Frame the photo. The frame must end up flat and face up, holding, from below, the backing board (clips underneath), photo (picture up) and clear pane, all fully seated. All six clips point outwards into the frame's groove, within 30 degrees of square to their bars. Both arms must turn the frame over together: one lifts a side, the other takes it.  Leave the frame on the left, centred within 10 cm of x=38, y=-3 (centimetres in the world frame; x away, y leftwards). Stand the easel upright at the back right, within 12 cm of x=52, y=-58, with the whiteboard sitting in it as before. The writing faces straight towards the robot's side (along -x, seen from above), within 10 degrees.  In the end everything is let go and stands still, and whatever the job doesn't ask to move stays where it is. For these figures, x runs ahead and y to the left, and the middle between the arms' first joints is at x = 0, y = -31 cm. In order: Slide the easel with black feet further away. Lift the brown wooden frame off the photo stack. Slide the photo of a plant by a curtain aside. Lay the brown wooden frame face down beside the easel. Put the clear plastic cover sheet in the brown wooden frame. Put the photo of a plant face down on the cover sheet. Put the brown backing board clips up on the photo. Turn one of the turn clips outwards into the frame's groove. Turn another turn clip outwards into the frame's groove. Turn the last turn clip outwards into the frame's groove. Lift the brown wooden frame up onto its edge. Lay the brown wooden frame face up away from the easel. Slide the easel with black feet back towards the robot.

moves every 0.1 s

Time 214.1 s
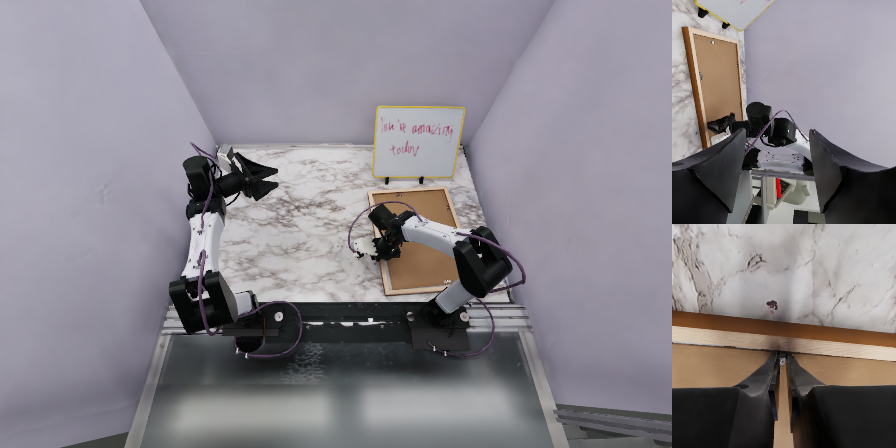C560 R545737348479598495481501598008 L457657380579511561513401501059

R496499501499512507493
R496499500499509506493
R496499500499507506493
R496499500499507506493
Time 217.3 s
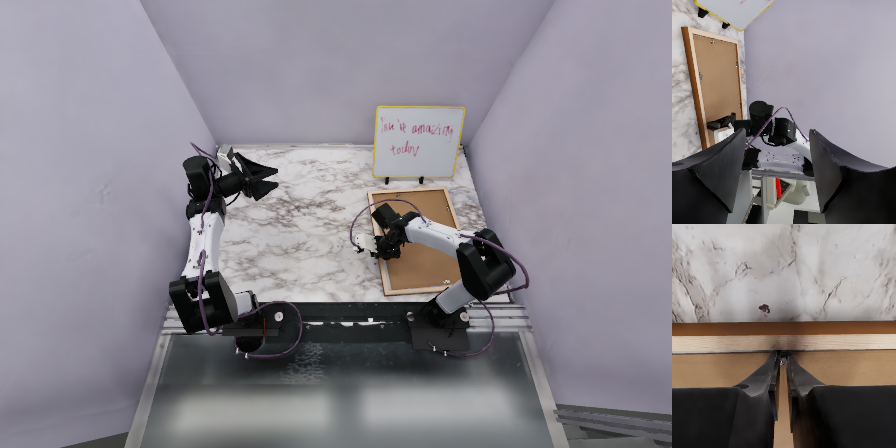C560 R545736348473596498493501600008 L457657380579511561513401501059

R496499500
R497499500
hold
hold
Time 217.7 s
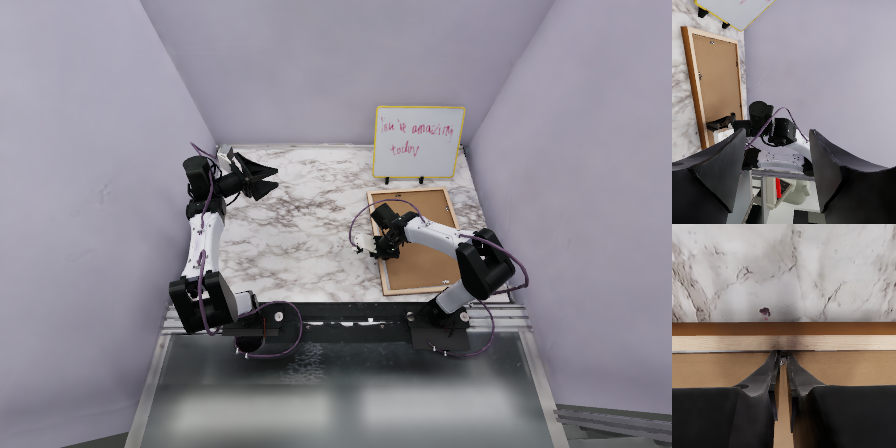C560 R544736348473596497493501600008 L457657380579511561513401501059

hold
hold
hold
hold
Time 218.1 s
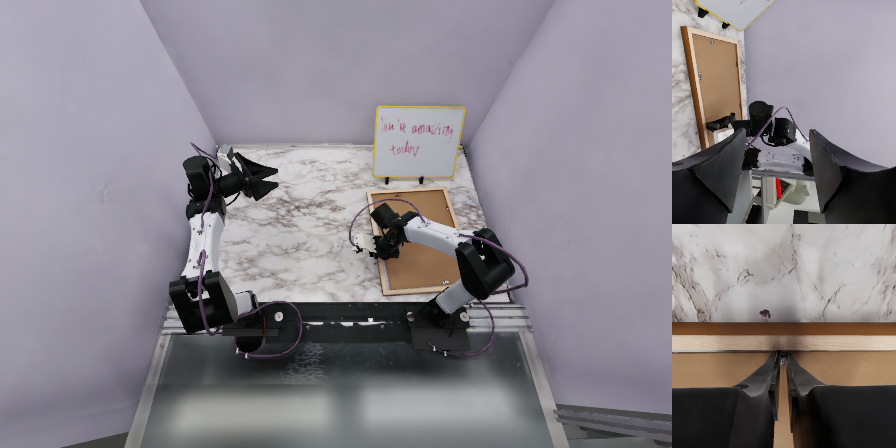C560 R543736348472596497492501600008 L457657380579511561513401501059

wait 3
R503500500500499499514
R504500501500499499510
R505500499500499499509
R509501500501500496500
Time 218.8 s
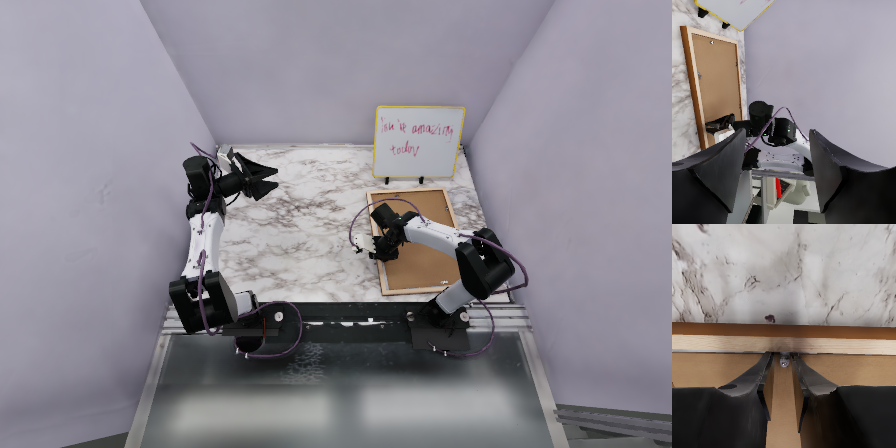C560 R542736347470595495491503600018 L457657380579511561513401501059

R513496497499501494500
R517491494498503493500
R514474500500507494505
R510457507503511495505
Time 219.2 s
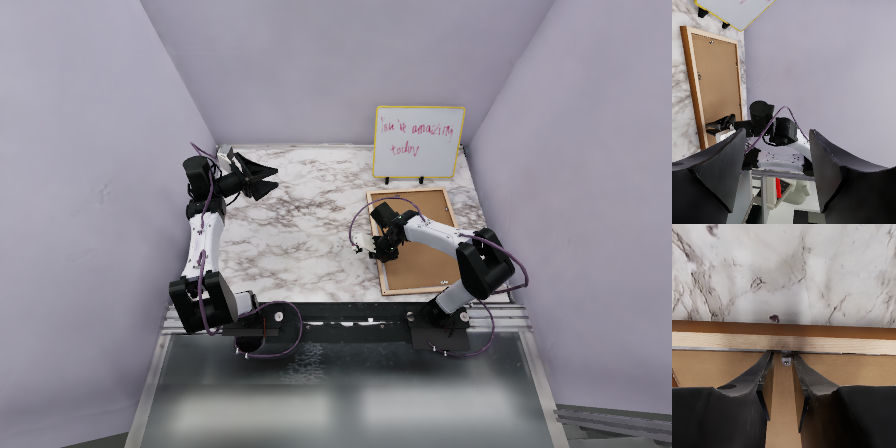C560 R542734346469595492491505599020 L457657380579511561513401501059

R510459510504519494510
R513469508504525492507
R519486501501529489510
R523495500500532487506
